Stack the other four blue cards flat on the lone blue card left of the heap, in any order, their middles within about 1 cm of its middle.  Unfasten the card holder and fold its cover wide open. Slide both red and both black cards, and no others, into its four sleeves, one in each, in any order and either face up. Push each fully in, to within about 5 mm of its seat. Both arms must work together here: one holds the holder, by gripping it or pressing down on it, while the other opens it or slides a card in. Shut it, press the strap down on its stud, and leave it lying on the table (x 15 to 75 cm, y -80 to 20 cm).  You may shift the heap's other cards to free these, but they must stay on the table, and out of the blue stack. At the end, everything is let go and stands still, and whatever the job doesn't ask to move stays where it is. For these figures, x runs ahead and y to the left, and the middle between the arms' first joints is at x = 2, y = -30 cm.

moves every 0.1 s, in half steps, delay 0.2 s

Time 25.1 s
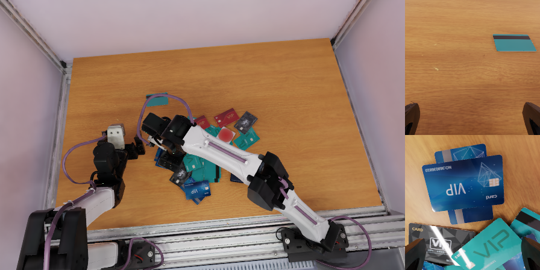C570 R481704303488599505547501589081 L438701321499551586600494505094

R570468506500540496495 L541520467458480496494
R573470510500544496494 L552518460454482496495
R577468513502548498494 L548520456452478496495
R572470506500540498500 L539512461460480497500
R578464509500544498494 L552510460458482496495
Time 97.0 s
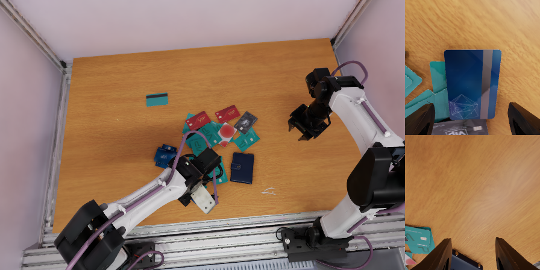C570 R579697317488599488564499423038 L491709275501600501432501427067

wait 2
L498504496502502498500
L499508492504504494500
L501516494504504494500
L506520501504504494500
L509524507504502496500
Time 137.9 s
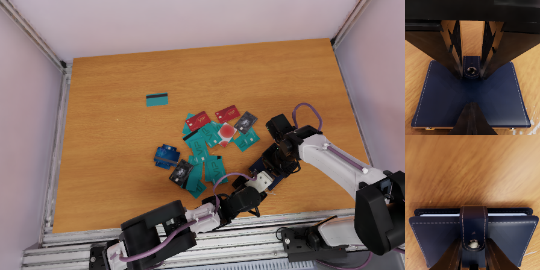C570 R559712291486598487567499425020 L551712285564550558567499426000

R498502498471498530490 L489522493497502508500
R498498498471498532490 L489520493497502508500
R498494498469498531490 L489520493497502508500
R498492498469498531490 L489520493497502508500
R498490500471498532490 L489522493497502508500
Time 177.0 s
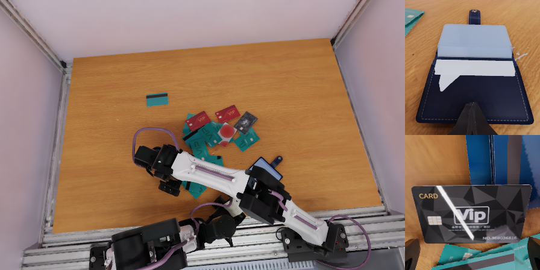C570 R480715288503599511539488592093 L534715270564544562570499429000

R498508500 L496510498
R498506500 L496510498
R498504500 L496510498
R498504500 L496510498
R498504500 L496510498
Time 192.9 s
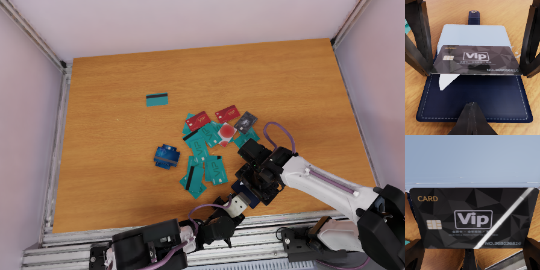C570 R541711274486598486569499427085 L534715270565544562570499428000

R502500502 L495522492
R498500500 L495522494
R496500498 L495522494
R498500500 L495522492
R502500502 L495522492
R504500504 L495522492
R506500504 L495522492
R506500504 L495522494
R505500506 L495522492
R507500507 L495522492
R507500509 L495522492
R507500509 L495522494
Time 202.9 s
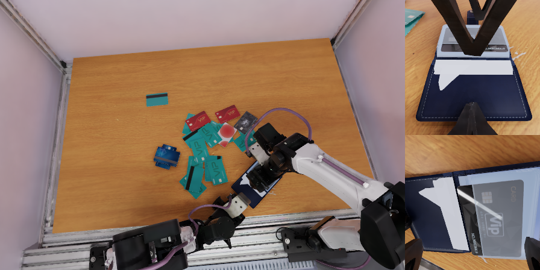C570 R550709283489599489577515562088 L534715269565543563570499429000

R514508519517490485500 L493524493497500506500
R511508513513492489500 L493524493497500506500
R509508509509494493500 L495522494497500506500
R508508505504496496500 L495522494497500506500
R504508502 L495522494497500506500
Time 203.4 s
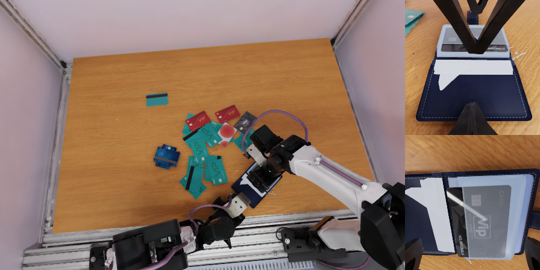C570 R552709285496600496575506566088 L534715269565543563570499429000

R504508500 L493524493497500506500
R504508500 L493524493497500506500
R504508498 L493524493497500506500
R502506498 L495524494497500506500
L495522494497500506500
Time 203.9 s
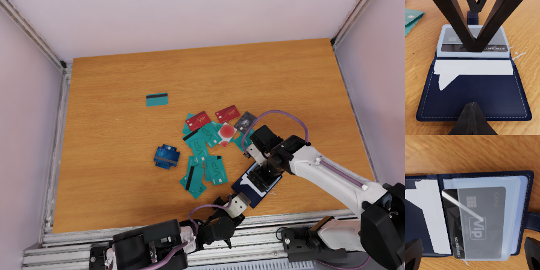C570 R552710285498600497574504567088 L534715269565543563570499429000

L493524493497500506500
L493524493497500506500
L493524493497500506500
L495522494497500506500
R498506502 L495524494497500506500
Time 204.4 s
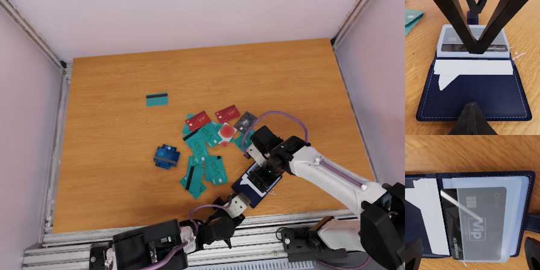C570 R552710285498600497573504568088 L534715269565543563570499429000

R496510504 L493524493497500506500
R496512504 L493524493497500506500
R496514502 L493524493497500506500
R498518500 L495524494497500506500
R500520498 L493524493497500506500
R500520496 L493524493497500506500
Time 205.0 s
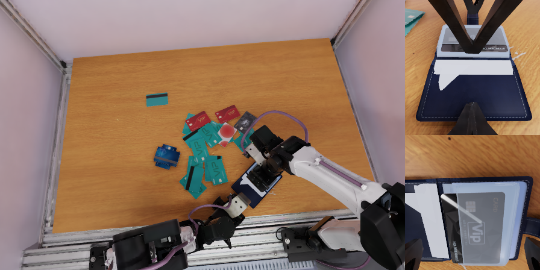C570 R552710286497600499573503568088 L534715269565543563570499429000

R500516498 L493524493497500506500
R500512498 L495522494497500506500
R500510498 L495522494497500506500
R500510496 L493524493497500506500
R502510496 L493524493497500506500
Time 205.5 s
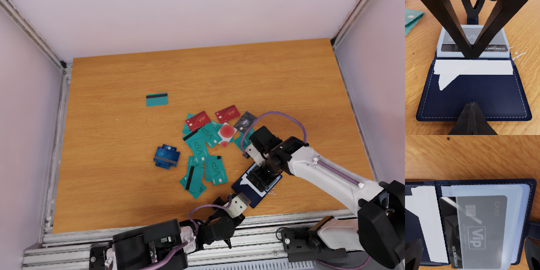C570 R552712286497600499573503568088 L534715269565543563570499429000

R502508496 L493524493497500506500
R500506498 L495522494497500506500
L495522494497500506500
L495522494497500506500
L493524493497500506500
L493524493497500506500
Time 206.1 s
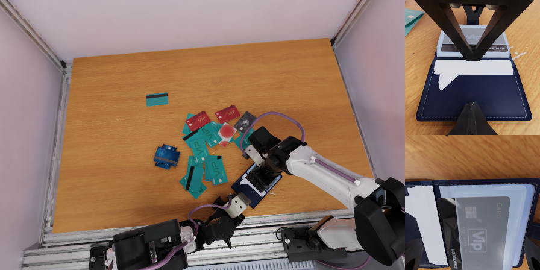C570 R552713286498600497573504568088 L534715269565543563570499429000

L493524493497500506500
L495524494497500506500
R500500498 L495524494497500506500
R500502498 L493524493497500506500
R498502496 L493524493497500508500
R496500496 L493524493497500506500
R494500496 L493524493497500506500
R494498496 L493524493497500508500
R494498496 L493524493497500506500
R494498496 L493524493497500506500
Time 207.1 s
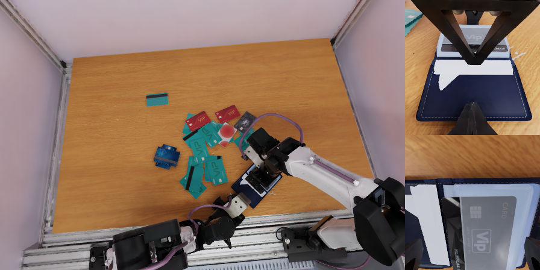C570 R551713285498600497573504569088 L534715269565543563570499429000

R494498496 L493524493497500508500
R494498496 L495522494497500506500
R496498498 L495524494497500506500
R498498498 L493524493497500508500
L493524493497500508500
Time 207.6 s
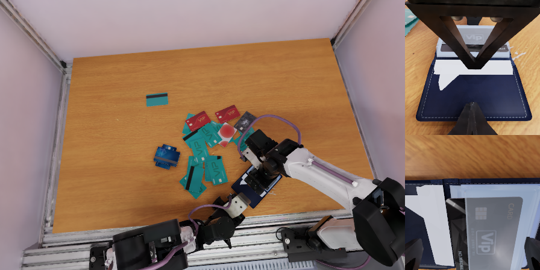C570 R550713284498600497572503569088 L534715269565543563570499429000

L493524493497500508500
R498496500 L493524493497500508500
R498496500 L493524493497500508500
R498496500 L493524493497500508500
R498496500 L493524493497500508500
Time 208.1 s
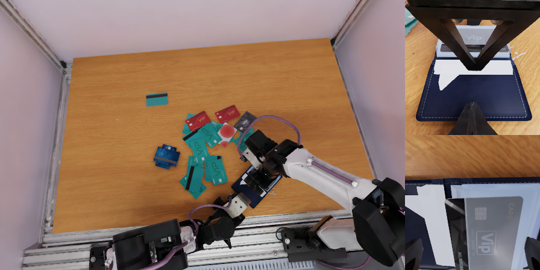C570 R550714284498600497573503568088 L534715269565543563570499429000

R498496500 L493524493497500508500
R498496500 L493524493497500508500
L493524493497500508500
L493524493497500508500
L493524493497500508500
R502498504502500500495 L493524493497500506500
R505500506502500498495 L493524493497500508500
R507502509502500498494 L493524493497500508500
R509502509502500498494 L493524493497500506500
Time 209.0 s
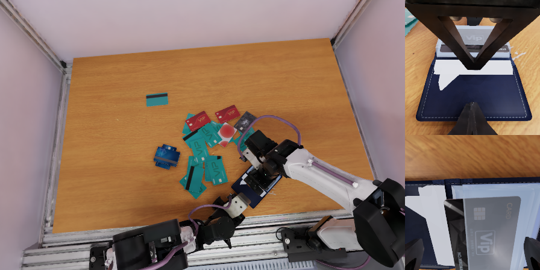C570 R550713284498600497573503568083 L534715269565543563570499429000

R513502511502500498494 L493524493497500508500
R513502513502498498494 L493524493497500508500
R515502515502498498494 L493524493497500506500
R515502515502498498494 L493524493497500508500
R513502515502496498494 L493524493497500508500
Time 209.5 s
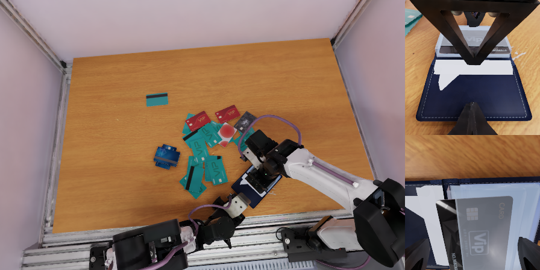C570 R551713285498600497574503567073 L534715269565543563570499429000

R513502513502496498494 L493524493497500506500
R511502513502496498494 L493524493497500506500
R509502511502496498494 L493524493497500508500
R507502511502496498494 L493524493497500506500
R507502511502496498494 L493524493497500506500
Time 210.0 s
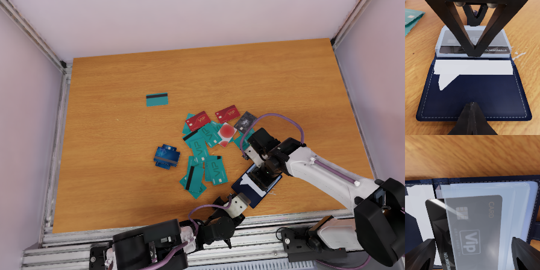C570 R552713285498600497574503567063 L534715269565543563570499429000

R507502511502496498494 L493524493497500508500
R507502511502496498494 L495524494497500506500
R505502508502498498494 L493524493497500506500
R503502506 L493524493497500508500
R500502504 L493524493497500508500
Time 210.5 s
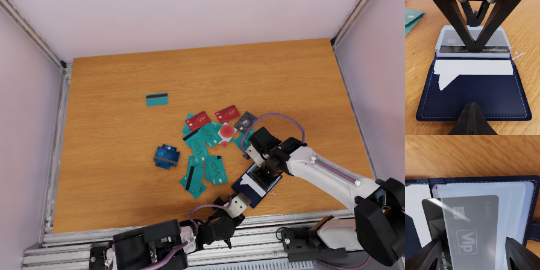C570 R553713286498600498573503568053 L534715269565543563570499429000

L493524493497500506500
L493524493497500508500
L493524493497500508500
L493524493497500506500
L493524493497500508500
L493524493497500508500
L493524493497500506500
L493524493497500508500
L493524493497500508500
L493524493497500506500
L493524493497500508500
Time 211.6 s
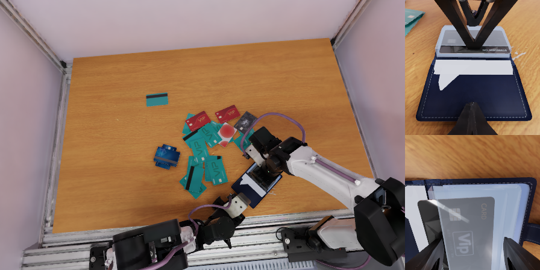C570 R553713287499600499573502568051 L534715269565543563570499429000

L493524493497500508500
L493524493497500506500
L493524493497500508500
L493524493497500508500
L493524493497500506500
R500496500 L493524493497500508500
R500490500 L493524493497500508500
R500488500 L493524493497500506500
R498486500502500498500 L493524493497500508500
R496488496502500496515 L493524493497500508500
R495490492504500496515 L493524493497500506500
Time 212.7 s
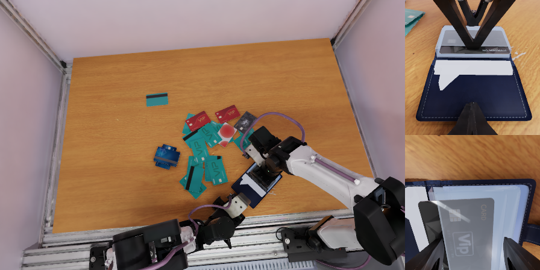C570 R553713287499600499573502568051 L534715269565543563570499429000

R495492490504500494520 L493524493497500508500
R493494487504500494511 L493524493497500508500
R497500490504502494507 L493524493497500506500
R501504492504504496500 L493524493497500508500
R504506494 L493524493497500508500
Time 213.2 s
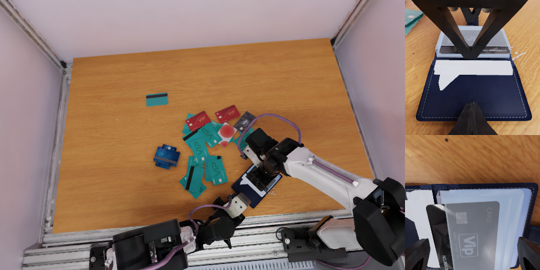C570 R551713287501600501572499569076 L534715269565543563570499429000

R507510493 L493524493497500506500
R505512490 L493524493497500508500
R507514487 L493524493497500508500
R507512485 L493524493497500506500
R509510485 L493524493497500508500
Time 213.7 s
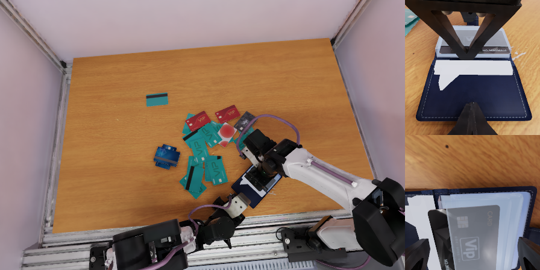C570 R550713287501600503573497568076 L534715269565543563570499429000

R507508487 L493524493497500508500
R509508487 L493524493497500506500
R509508487 L493524493497500508500
R507506489 L493524493497500508500
R505502492 L493524493497500506500
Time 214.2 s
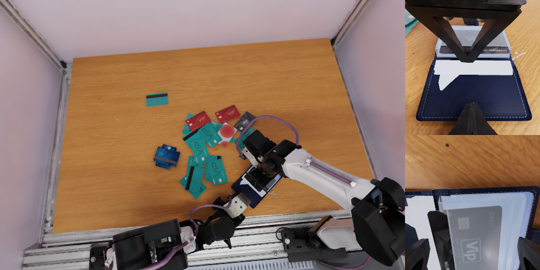C570 R551714286502600502573497568076 L534715269565543563570499429000

R502500496 L493524493497500508500
R502500496 L493524493497500508500
R502500496 L493524493497500506500
R502500496 L493524493497500508500
R502500496 L493524493497500508500
R502500496 L493524493497500506500
L493524493497500508500
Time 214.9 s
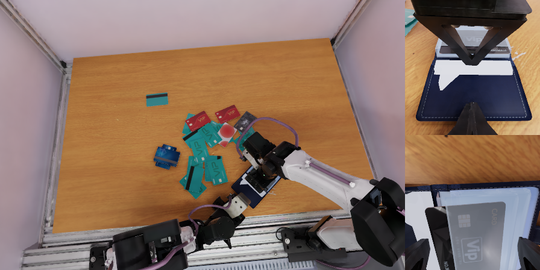C570 R551715286503600503573496568076 L534715269565543563570499429000

L493524493497500508500
L493524493497500506500
R500500498498500500495 L493524493497500508500
R500500498500500500495 L493524493497500508500
R500500498500500500494 L493524493497500506500
R500498498498500500494 L493524493497500508500
R500498500498500500494 L493524493497500508500
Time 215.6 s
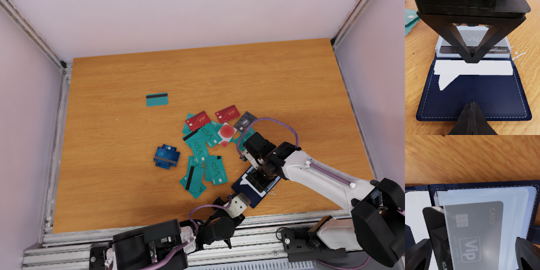C570 R552715286503600504573495568071 L534715269565543563570499429000

R500498500498500502494 L493524493497500506500
R500498500498500502494 L493524493497500508500
R502498502498498502494 L493524493497500508500
R500498502498498502494 L493524493497500506500
R500498502498498502494 L493524493497500506500
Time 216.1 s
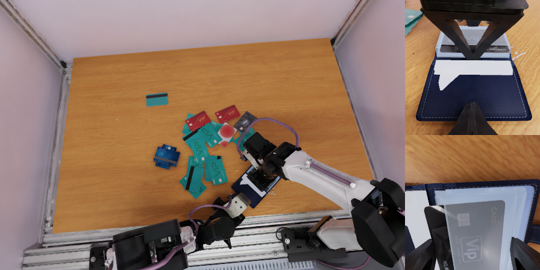C570 R552715286504600504573495568061 L534715269565543563570499429000

R500498502498498502494 L493524493497500508500
R498498500498498502494 L493524493497500506500
R498498500498496502495 L493524493497500506500
R498498500498496502495 L493524493497500508500
R498498500498496502507 L495524494497500506500
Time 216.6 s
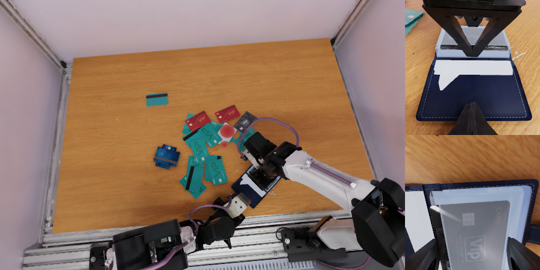C570 R552715286504600504574494567056 L534715269565543563570499429000

L493524493497500506500
L493524493497500508500
L493524493497500506500
L493524493497500506500
L493524493497500508500
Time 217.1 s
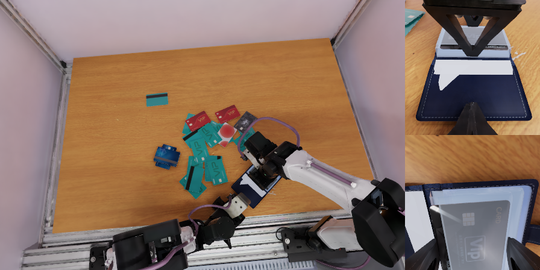C570 R552715286503600504574495567056 L534715269565543563570499429000

L493524493497500506500
L493524493497500506500
L493524493497500508500
L495522494497500506500
L495524494497500506500
L493524493497500508500
L493524493497500508500
L493524493497500508500
R502500498498500500514 L493524493497500508500
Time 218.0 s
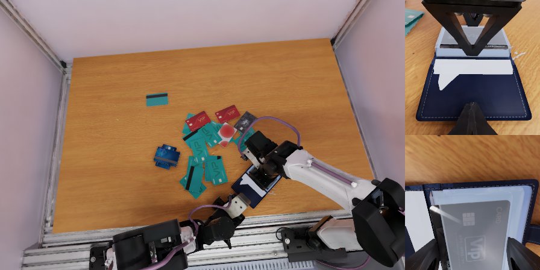C570 R552714286502600503573496568056 L534715269565543563570499429000

R501498492496502504500 L493526493497500508500
R499498492496504506500 L493524493497500508500
R494498496495508508494 L493526493497500508500
R491496493495510508500 L493524493497500508500
R487496489493510509500 L493526493497500508500
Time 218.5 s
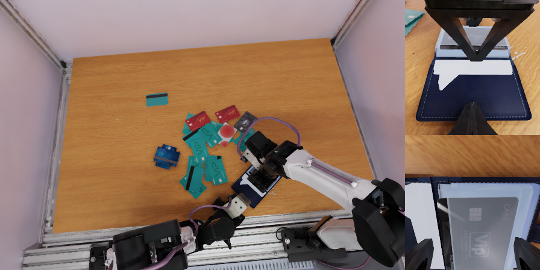C570 R552714285502600500570498572068 L534715269565543563570499429000

R479496484495510510506 L493524493497500508500
R475496484495510510506 L493524493497500508500
R475496482495512510507 L493524493497500508500
R473496482495512512500 L493524493497500508500
R471496481495514512500 L493524493497500508500
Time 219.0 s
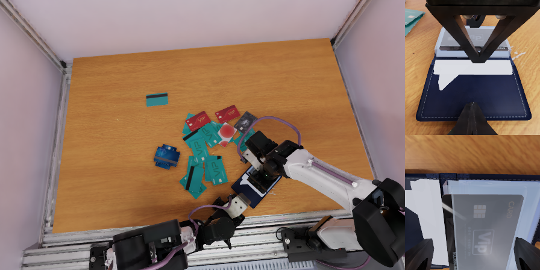C570 R551714284500600498569502572070 L534715269565543563570499429000

R469496481495514512500 L493524493497500508500
R471496483495516512500 L493524493497500508500
R475496486495516512500 L493524493497500508500
R481490492486516521495 L493524493497500508500
R484482495477514530495 L493524493497500508500
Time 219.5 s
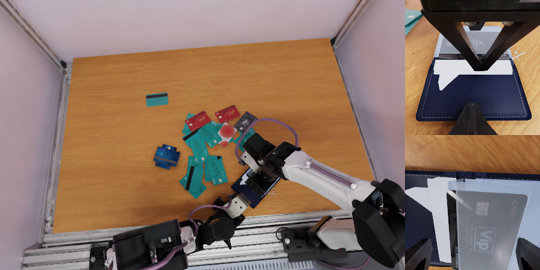C570 R550714282499600496569504573072 L534715269565543563570499429000

R484474497467514539494 L493524493497500508500
R485470493462510545494 L493524493497502506500
R486470497462506543494 L493526493497500508500
R488474499462504541494 L493524493497502506500
R486474499462502541494 L494522496497500506500
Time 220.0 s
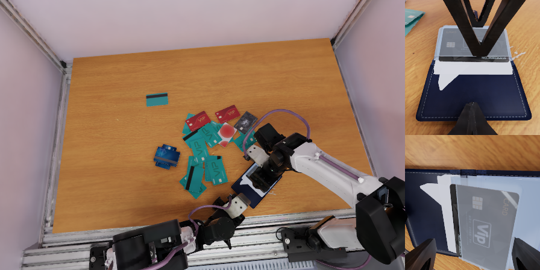C570 R550710282481596480569527567062 L534715269565543563570499429000

R488474499464502541494 L493524493497502506500
R488474497464504541494 L495522494497502506500
R488474497464504541494 L493524493497502506500
R486474497465504539494 L494522496497500506500
R486476495465504539494 L494522496497500506500
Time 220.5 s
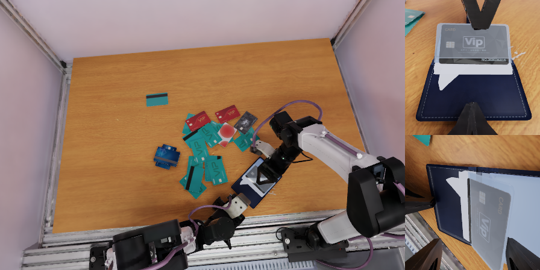C570 R550707282460582460560557557052 L534715269565543563570499429000

R485476493474504528494 L494522496497502506500
R485476491482506519494 L495524494497502506500
R479474486491506509494 L495524494497502506500
R475476486494506503494 L494522496497500506500
R469480481496508502494 L495524494497502506500
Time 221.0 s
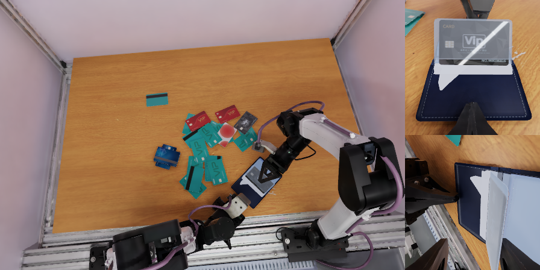C570 R549705281448568449548573548042 L534715269565543563570499429000

R468482477498508500494 L495524494497502506500
R474486480498510500494 L493524493497502506500
R477492482496512498494 L495524494497500506500
R479500488496514498494 L495522494497502506500
R479502488496512496494 L494522496497500506500
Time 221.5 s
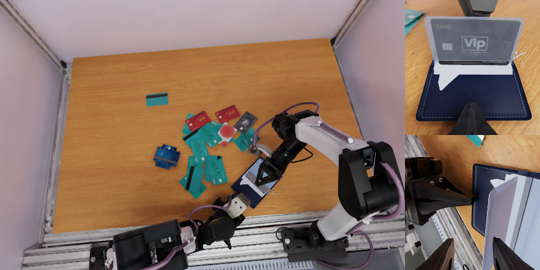C570 R545702278448567447546574549031 L534715269565543563570499429000

R479502488498512498495 L492524495497500508500
R479502490498512498500 L495524494497502506500
R481502488498514498500 L493524493497502508500
R483500492498514498500 L493524493497500508500
R486498497500512498500 L494524496497500506500
